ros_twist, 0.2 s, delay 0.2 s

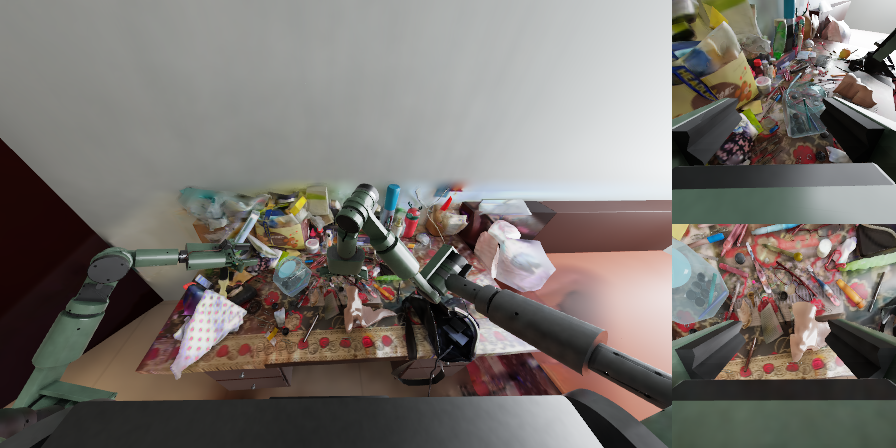R 492 -43 182, 26 -2 -97, -9 -100 0, 75. L 582 284 215, 50 -72 -48, -82 -58 1, 75. Base. Camera 105 0 733, 79 -2 -62, -1 -100 2

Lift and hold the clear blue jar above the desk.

right_twist: {linear: {x: 0.000, y: 0.000, z: 0.000}, angular: {x: 0.00, y: 0.00, z: 0.00}}
right_gripper: {position: 0.075}
left_twist: {linear: {x: 0.000, y: 0.000, z: 0.000}, angular: {x: 0.00, y: 0.00, z: 0.00}}
left_gripper: {position: 0.075}
cmd_vel: {linear: {x: 0.049, y: 0.006}, angular: {z: 0.00}}
